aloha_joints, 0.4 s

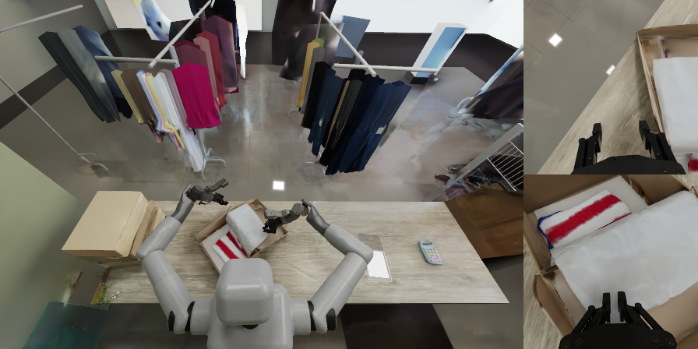R joints 83 48 -98 -85 49 8 59, 418 -56 137, -12 73 -67, 98 18 1, 10. L joints -85 43 86 -66 -54 46 -42, 608 193 149, 37 -45 -82, -77 -64 0, 49. Camera -49 -28 1214, 63 -1 -78, 0 -100 1
[-1.487, 0.753, 1.506, -1.150, -0.949, 0.801, -0.726, 0.67, 1.457, 0.830, -1.707, -1.487, 0.856, 0.133, 1.029, 0.13]

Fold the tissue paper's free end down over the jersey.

[-1.487, 0.753, 1.507, -1.148, -0.949, 0.801, -0.726, 0.69, 1.400, 0.799, -1.705, -1.312, 0.929, 0.063, 1.004, 0.00]
